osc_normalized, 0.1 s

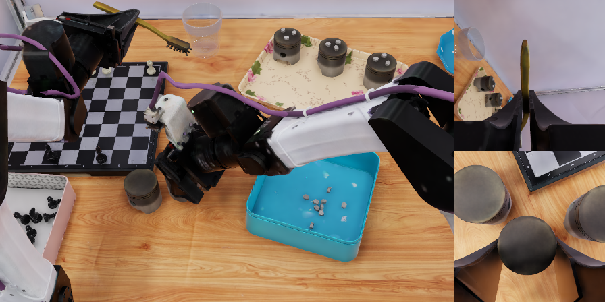R 277 151 38, 29 73 -62, 93 -37 1, 56. L 460 238 228, 98 -21 1, -4 -15 99, 7. Camera -245 9 765, 62 8 -78, 6 -100 -5

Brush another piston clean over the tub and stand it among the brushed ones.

[0.000, 0.000, 0.000, 0.000, 0.000, 0.000, 0.07, 0.000, 0.000, 0.000, 0.000, 0.000, 0.000, 1.00]
